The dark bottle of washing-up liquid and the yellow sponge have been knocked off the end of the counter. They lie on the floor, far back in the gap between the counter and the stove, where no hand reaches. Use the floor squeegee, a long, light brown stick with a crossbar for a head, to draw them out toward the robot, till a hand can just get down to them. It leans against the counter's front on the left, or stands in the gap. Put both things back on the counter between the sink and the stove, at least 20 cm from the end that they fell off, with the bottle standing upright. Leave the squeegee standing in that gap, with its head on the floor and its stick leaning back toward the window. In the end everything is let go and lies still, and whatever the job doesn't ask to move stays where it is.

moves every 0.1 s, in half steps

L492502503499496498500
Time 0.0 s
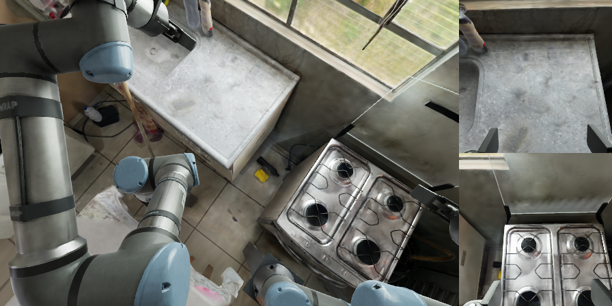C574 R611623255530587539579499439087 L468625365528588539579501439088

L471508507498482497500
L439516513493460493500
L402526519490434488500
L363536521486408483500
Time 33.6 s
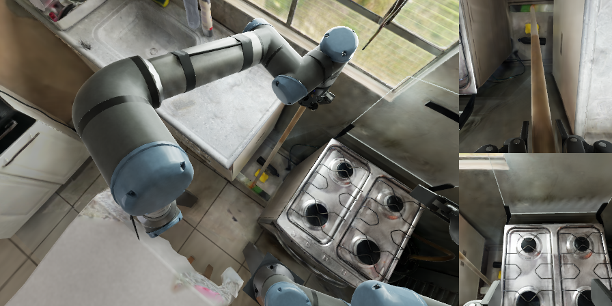C574 R611623255530587539579499439087 L571679350513598513421502561029

L529500541
L530500542
L530500542
L529500541
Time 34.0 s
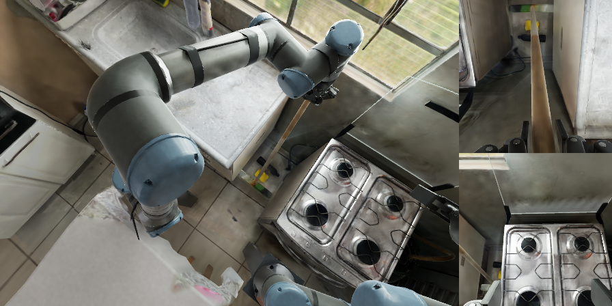C574 R611623255530587539579499439087 L574679354513598513421502561029

L527498542
L526496543
L524494544502500499490
L521494539
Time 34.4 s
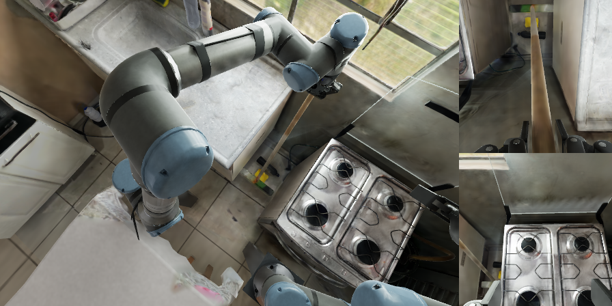C574 R611623255530587539579499439087 L578678359513598513421502561029

L519490540505500497490
L517488541507500496490
L517486544509500492490
L516482547511500491490
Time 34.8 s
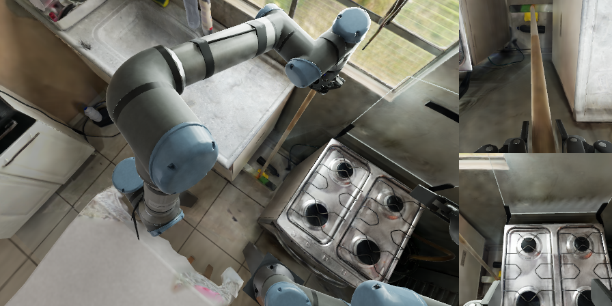C574 R611623255530587539579499439087 L580677364515598515421503561029

L515484548511500491490
L515484548511500491490
L515486548512500492490
L515488548512500492490
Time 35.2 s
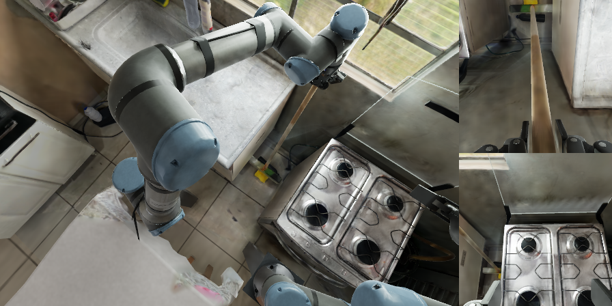C574 R611623255530587539579499439087 L582676369519596520421503562029

L515490548512500492490
L514492546512500492490
L512496544511500491490
L511500543509500492490
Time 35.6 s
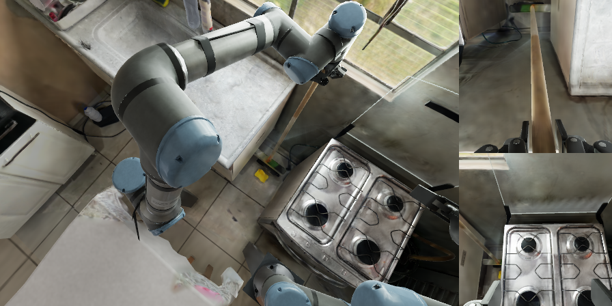C574 R611623255530587539579499439087 L583675374522595524421503562029

L509514535507500493490
L505528526505500497490
L505538518
L503538512
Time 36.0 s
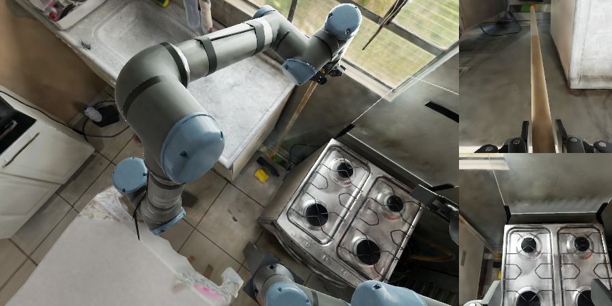C574 R611623255530587539579499439087 L584677377524593526422503562029

L501538509502500499490
L500536507
L499534506
L499532506
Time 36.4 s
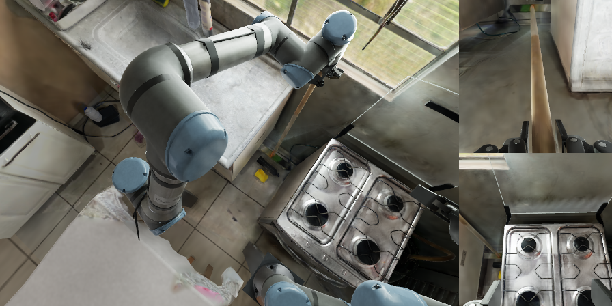C574 R611623255530587539579499439087 L585682378524593527422503562029

L498530504
L498526504
L499524503
L499522503
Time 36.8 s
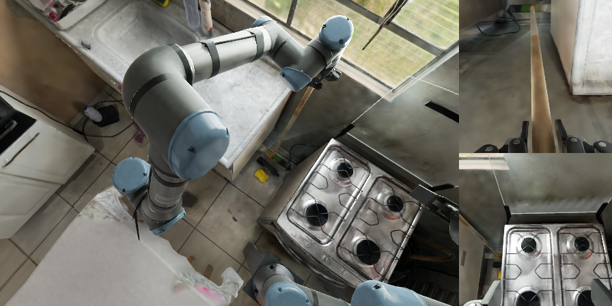C574 R611623255530587539579499439087 L585685378524593527422503562029

L499520503
L499518503
L499516503
L499516503
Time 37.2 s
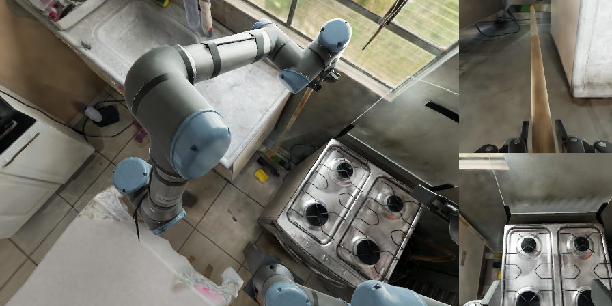C574 R611623255530587539579499439087 L585687378524593527422503562029

L499514503
L499512503
L499510503
L499510503
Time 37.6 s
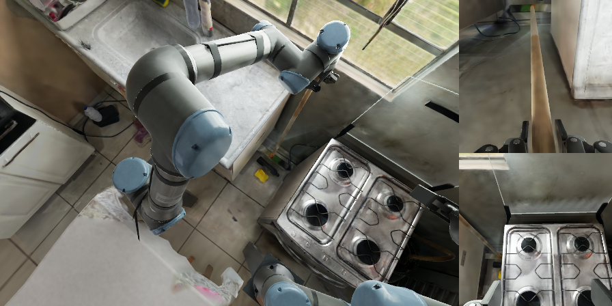C574 R611623255530587539579499439087 L585688378524593527422503562029

L499510503
L499510503
L499510503
L499510503
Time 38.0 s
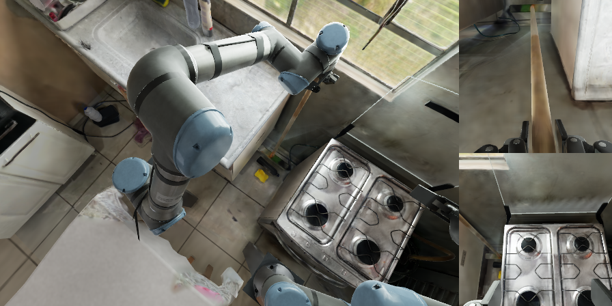C574 R611623255530587539579499439087 L585690378525593527422503562029

L499508503
L498508501
L498508501
L498510501
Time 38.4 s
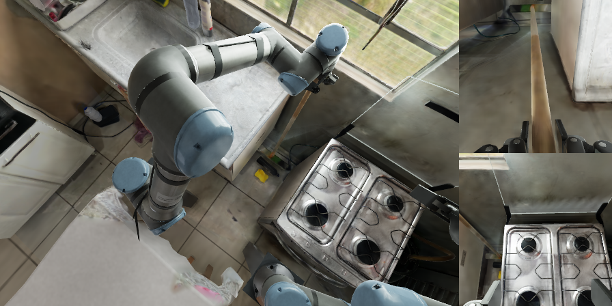C574 R611623255530587539579499439087 L585690378524593527422503562029

L499510503
L499508503
L499506503
L499504503
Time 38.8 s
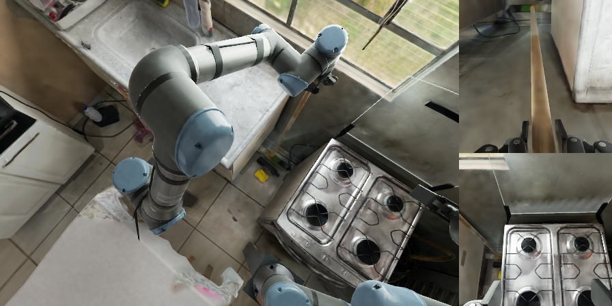C574 R611623255530587539579499439087 L585691378525593527422503562029

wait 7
L496500491
L492500481
L487500470498500501490
L485496462497500502490
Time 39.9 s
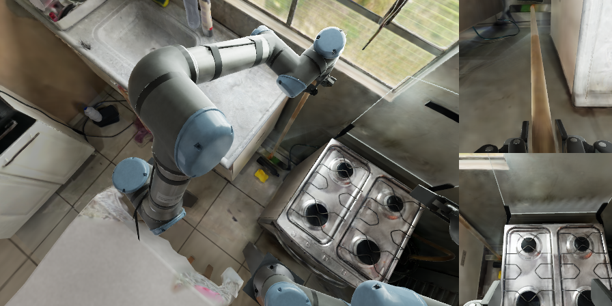C574 R611623255530587539579499439087 L584693377524593526422503562029

L489494464
L486498461496500505490
L487500458494500506490
L489500462494500506490
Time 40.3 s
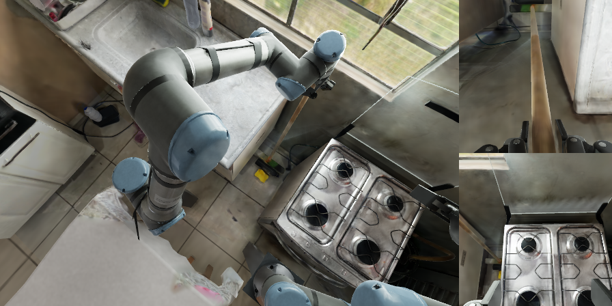C574 R611623255530587539579499439087 L582693373523594525421503562029

L487504458492500505490
L488504456490500507490
L489504462492500505490
L490506459490500507490
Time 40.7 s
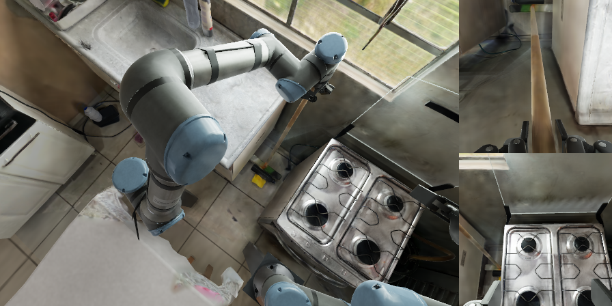C574 R611623255530587539579499439087 L581694368520596522421503562029

L489508457490500507490
L490506463492500505490
L488508460492500505490
L485508459493500507490
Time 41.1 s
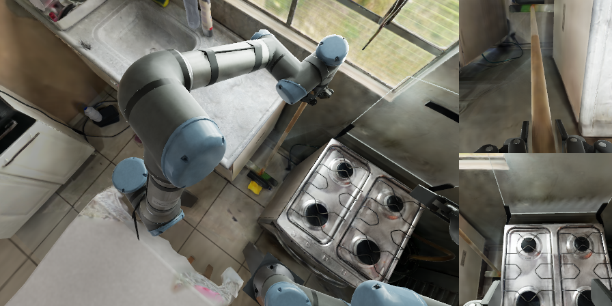C574 R611623255530587539579499439087 L579695364518597518421503561029

L485508459494500506490
L481510457493500507490
L479510457493500504490
L477510458493500504490
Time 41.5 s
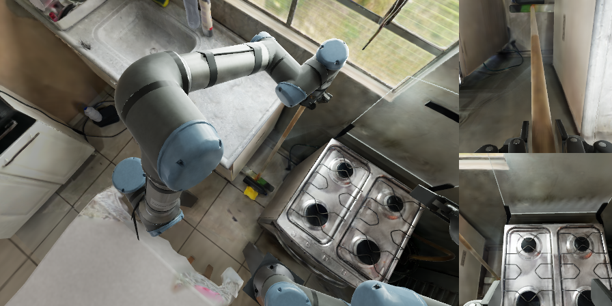C574 R611623255530587539579499439087 L577696360515598516421502561029

L480508465493500504490
L480508465495500503490
L477508465495500503490
L475510462495500503490
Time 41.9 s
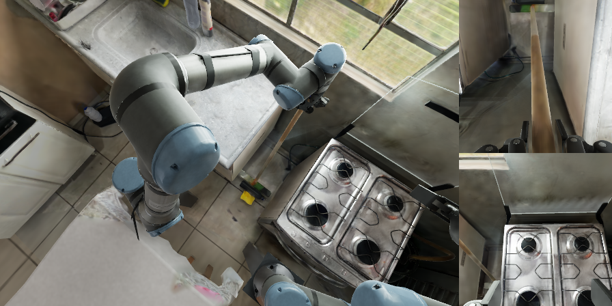C574 R611623255530587539579499439087 L574698356514598513421503561029

L476508463495500503490
L475510462495500503490
L475508462495500503490
L474508460495500503490
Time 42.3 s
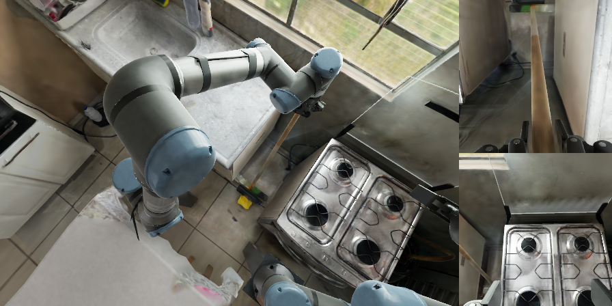C574 R611623255530587539579499439087 L571699352512599512421503561029

L473510458495500503490
L471508457495500503490
L469508456
L469508456495502503490
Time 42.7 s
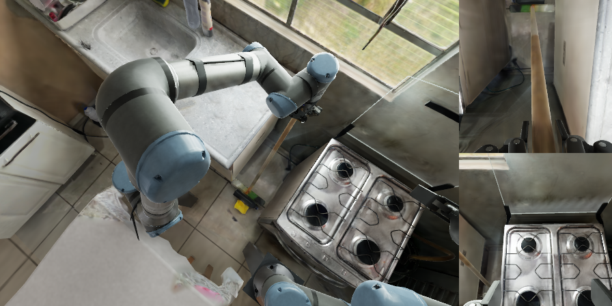C574 R611623255530587539579499439087 L568700347511599510421503561029

L469508456
L474506460
L474506460497500502490
L474506460
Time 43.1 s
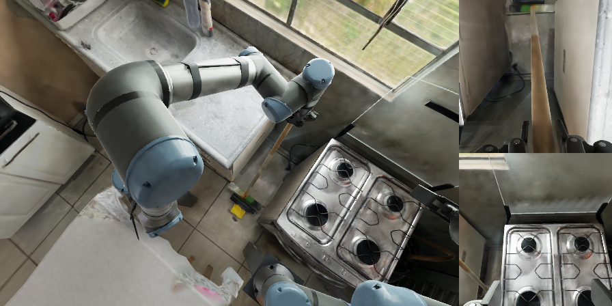C574 R611623255530587539579499439087 L565701343510599508421503561029

L471506459
L470506458497500502490
L470504458
L471506457
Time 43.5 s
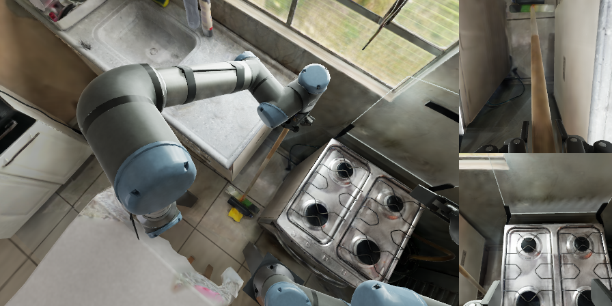C574 R611623255530587539579499439087 L561702338509599508421503561029

L470506455497500502490
L470506455
L470506455497500502490
L471506457
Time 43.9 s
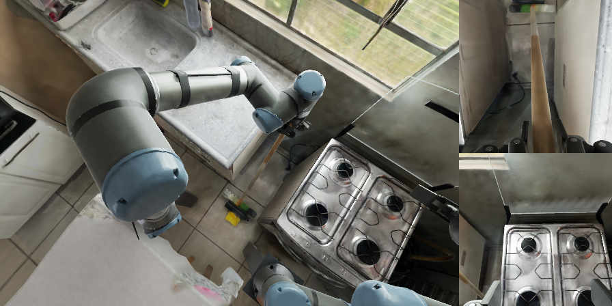C574 R611623255530587539579499439087 L558703334508599507421503561029

L473506458497500502490
L474506457
L474506457
L477506458497500502490
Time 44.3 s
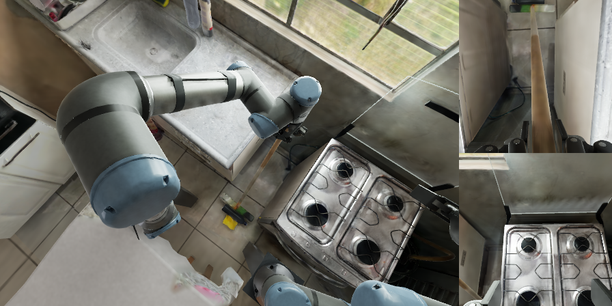C574 R611623255530587539579499439087 L555704330508600506421503561029

L481504464
L482504466
L484504468
L485504469497500502490
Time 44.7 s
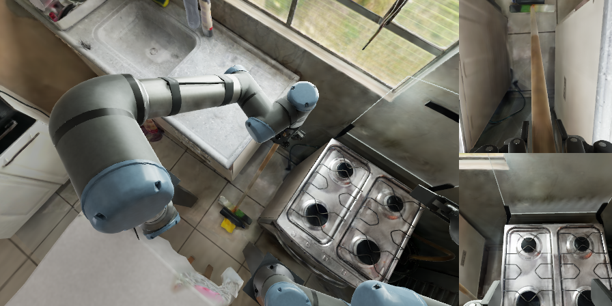C574 R611623255530587539579499439087 L552705325507600505421503561029

L486504471
L487504473
L489504476
L490504478
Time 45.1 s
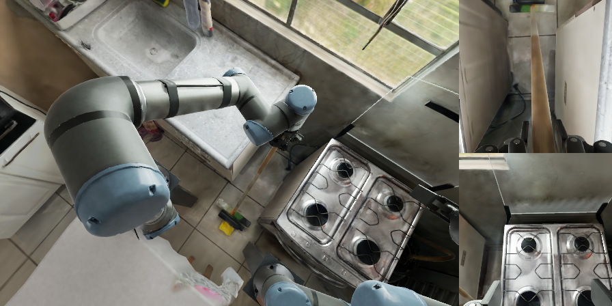C574 R611623255530587539579499439087 L551706323506600504421503561029

L491502479
L491502479
L491502482
L491502482
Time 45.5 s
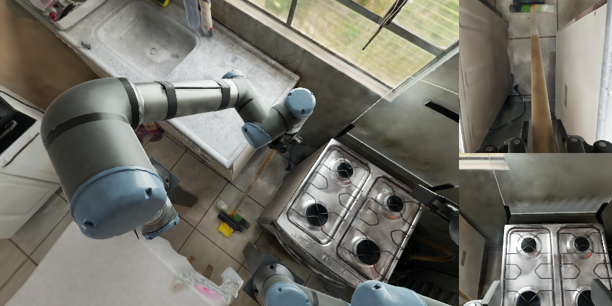C574 R611623255530587539579499439087 L550706321506600504421503561029

L492502484498502501490
L493500486
L496500486
L496500486
